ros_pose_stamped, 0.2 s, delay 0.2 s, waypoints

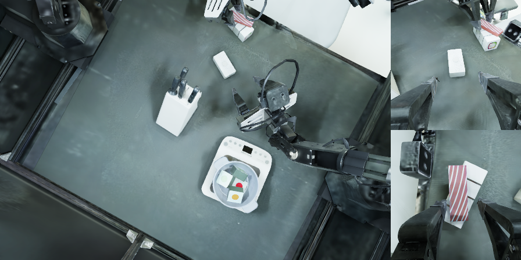R -247 -64 51, -6 55 -84, 100 10 0, 40. L -65 54 104, -50 -75 -43, -84 55 0, 53. Camera 148 22 784, -7 -4 -100, -47 88 0
right_pose: {position: {x: -0.2465, y: -0.0635, z: 0.0508}, orientation: {x: -0.644, y: -0.710, z: -0.191, w: 0.214}}
right_gripper: {position: 0.0400}
left_pose: {position: {x: -0.0653, y: 0.0541, z: 0.1036}, orientation: {x: 0.403, y: -0.745, z: 0.251, w: 0.469}}
left_gripper: {position: 0.0531}

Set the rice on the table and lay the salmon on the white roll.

right_pose: {position: {x: -0.2459, y: -0.0697, z: 0.0834}, orientation: {x: -0.644, y: -0.710, z: -0.192, w: 0.212}}
right_gripper: {position: 0.0402}
left_pose: {position: {x: -0.0655, y: 0.0534, z: 0.1044}, orientation: {x: 0.400, y: -0.750, z: 0.249, w: 0.465}}
left_gripper: {position: 0.0545}
